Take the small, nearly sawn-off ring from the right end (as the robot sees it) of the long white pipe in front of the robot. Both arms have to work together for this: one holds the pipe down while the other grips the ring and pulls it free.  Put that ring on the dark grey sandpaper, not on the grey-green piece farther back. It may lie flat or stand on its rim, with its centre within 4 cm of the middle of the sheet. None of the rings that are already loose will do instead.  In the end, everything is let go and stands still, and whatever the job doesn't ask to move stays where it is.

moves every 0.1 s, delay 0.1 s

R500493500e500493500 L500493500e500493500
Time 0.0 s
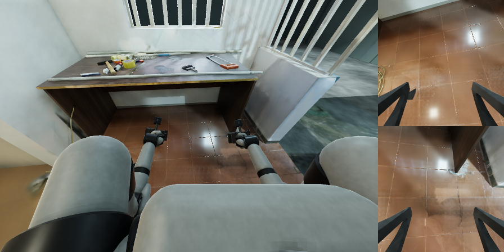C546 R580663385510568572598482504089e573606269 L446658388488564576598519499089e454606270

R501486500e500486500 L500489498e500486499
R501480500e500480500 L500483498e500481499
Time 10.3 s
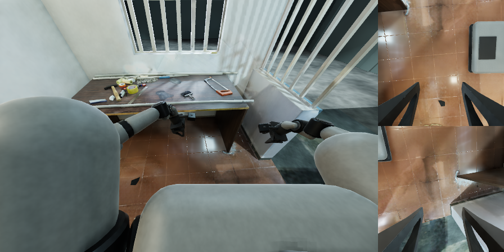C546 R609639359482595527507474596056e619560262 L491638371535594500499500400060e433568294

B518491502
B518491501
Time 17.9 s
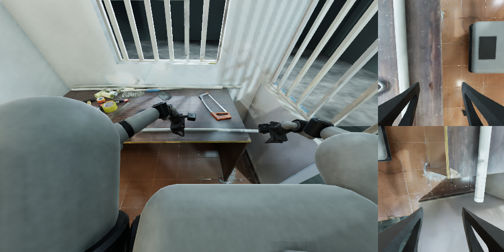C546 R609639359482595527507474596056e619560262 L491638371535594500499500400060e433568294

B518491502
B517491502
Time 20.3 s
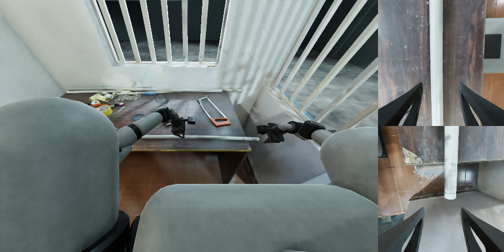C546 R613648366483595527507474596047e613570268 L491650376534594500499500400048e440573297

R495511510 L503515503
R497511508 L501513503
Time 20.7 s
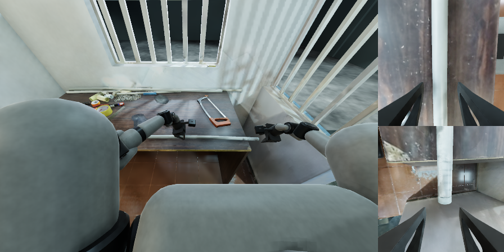C546 R613653369482595527507474596047e610574272 L492656376534594500499500400048e444575297

R496505504 L501504501
R497505504
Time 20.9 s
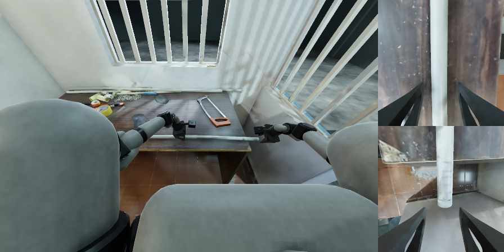C546 R613654369482595527506474596047e609575273 L492657376534594500499500400048e444576297

R497506504 L500500502
R496506504
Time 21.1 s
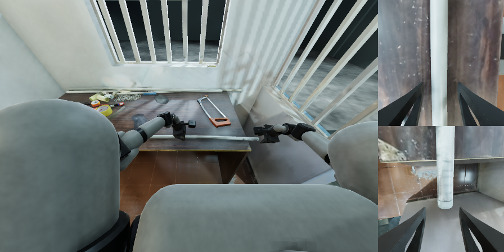C546 R613655370482595527507474596047e608576274 L492657377534594500499501400048e444576297

R496505504
R497502503 L500500500500500500460
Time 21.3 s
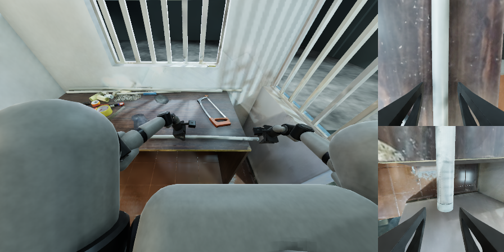C546 R613657370482595527506474596047e607576274 L492657377534594501499501400048e444576297

R497499503 L500499501500500500460
R497498503 L500499500500500500467
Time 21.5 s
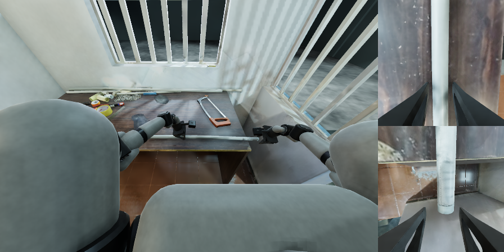C546 R612657370482595527507474596047e607577275 L492657377534594501499501400021e444576297

R497499502 L500499500500500500480
R498499501 L500499500500500500480
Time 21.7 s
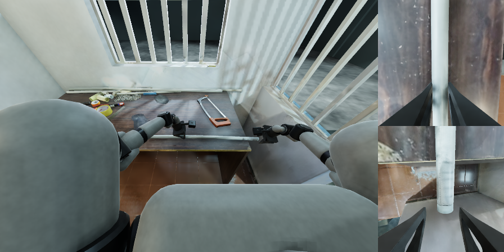C546 R612657370482595527506474596047e607576275 L492657377534594501499501400021e444576297

R498499501 L500499500500500500480
R498499501
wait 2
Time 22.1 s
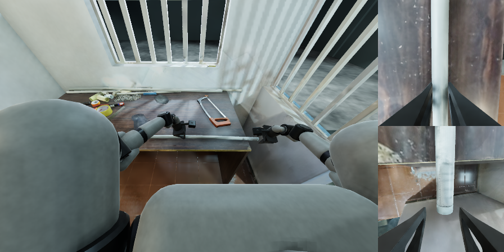C546 R612657370481594527506474596047e607577275 L492657377534594501499501400021e444576297

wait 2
R498498502500500500488
R496498503500500500488
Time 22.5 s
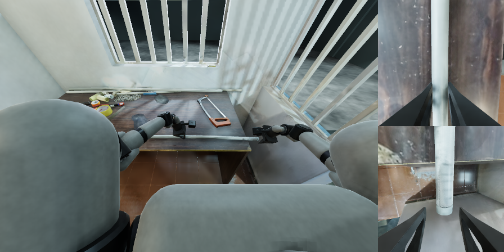C546 R612657371481594527506473596042e607577275 L492657377534594501499501400021e444576297

R497498503500500500460
R499499501499500500465
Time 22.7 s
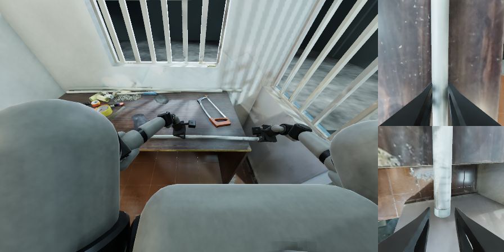C546 R611656371481594528505473596021e606577275 L492657377534594501499501400021e444576297

R500499500499500500480
R501498500500501500481
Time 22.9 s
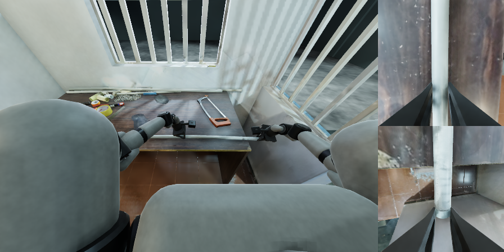C546 R611656372481594527505473596020e606577276 L492657377534594501499501400021e444576297

R501498500500501500481
hold
R506499499
R511499499
R513500498
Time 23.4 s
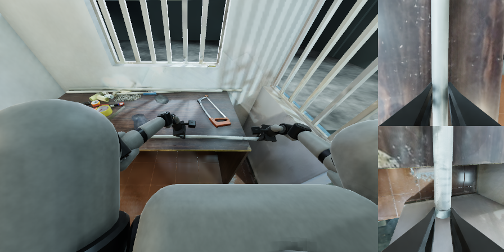C546 R611656371480594527505473596020e606577276 L492657377534594501499501400021e444576297

R514500498
R514500498
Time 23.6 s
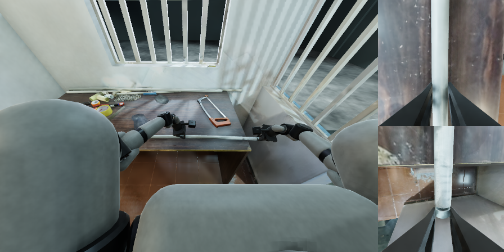C546 R614657371481594527506474596020e606576276 L492657377534594501499501400021e444576297

R509498500
R508497501
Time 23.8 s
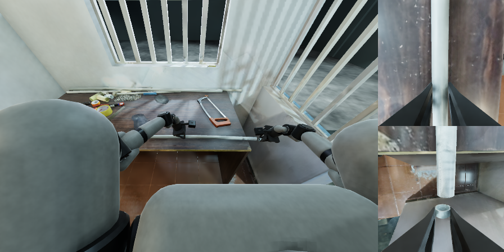C546 R616657371481595527506474596020e606576277 L492657377534594501499501400021e444576297

R507498501
R505499500
